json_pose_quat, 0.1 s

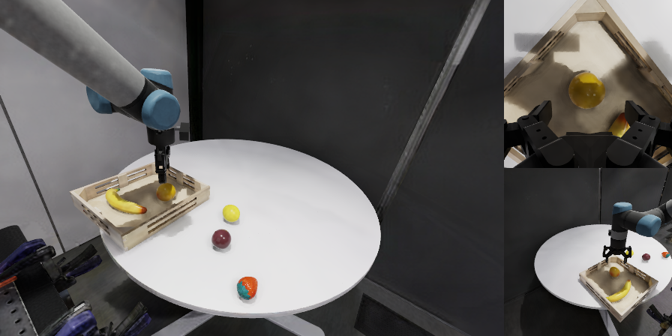R 544 129 105, -1 0 -100, -66 -75 1, 85. Camera 193 -421 472, 75 48 -46, 58 -81 11
{"arm": {"position": [0.544, 0.129, 0.105], "rotation": [0.001, 0.936, -0.351, -0.007], "gripper": 0.085}}

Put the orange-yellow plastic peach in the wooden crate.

{"arm": {"position": [0.546, 0.129, 0.135], "rotation": [0.000, 0.936, -0.351, -0.003]}}
